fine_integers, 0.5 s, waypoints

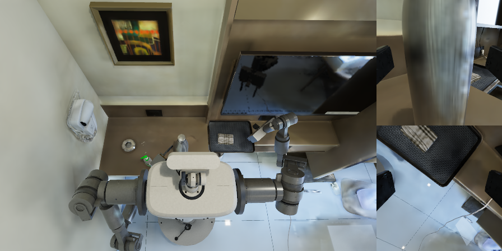R 404 -431 269, 27 2 -96, 61 -78 16, 94. L 325 68 169, 76 -64 9, -64 -76 -1, 94. Camera -139 33 1461, 45 -3 -89, -2 -100 2
40425,-43107,26930,28663,10117,3999,9381,32510,6817,16899,17210,-6369,18906,9400

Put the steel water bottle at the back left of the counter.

40426,-43107,26930,28661,10135,3993,9381,36381,3527,16977,17204,-6367,18890,9400
